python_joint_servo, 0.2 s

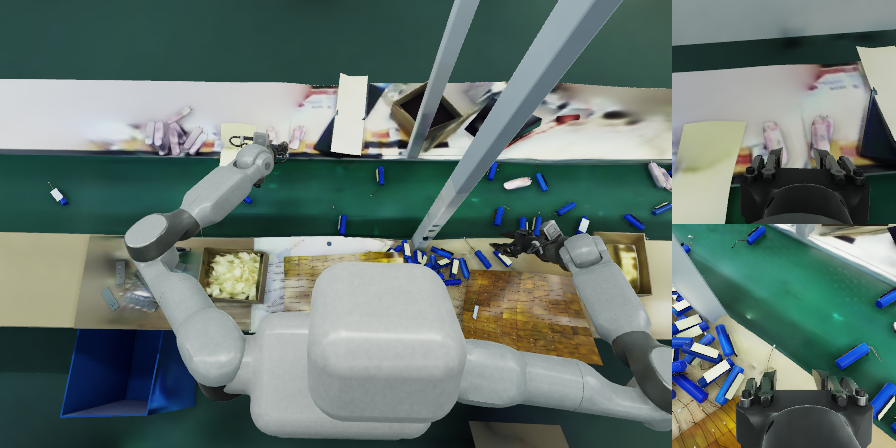R joints 32 -8 -95 91 50 -16 -41, 373 -477 87, 34 35 -87, 66 -75 -5, 50. L joints -1 -50 54 -70 -93 26 -29, 701 226 83, 66 -7 -74, -9 -100 1, 44. Camera 16 6 1336, 30 1 -95, 2 -100 -1
right.servo_j([0.553, -0.142, -1.659, 1.595, 0.872, -0.283, -0.711])
right.gripper.move(0.050)
left.servo_j([-0.019, -0.879, 0.950, -1.229, -1.629, 0.452, -0.504])
left.gripper.move(0.044)

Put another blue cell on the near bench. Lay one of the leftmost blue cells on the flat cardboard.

right.servo_j([0.562, -0.061, -1.664, 1.587, 0.943, -0.316, -0.687])
right.gripper.move(0.055)
left.servo_j([0.001, -0.789, 0.950, -1.316, -1.633, 0.440, -0.496])
left.gripper.move(0.042)
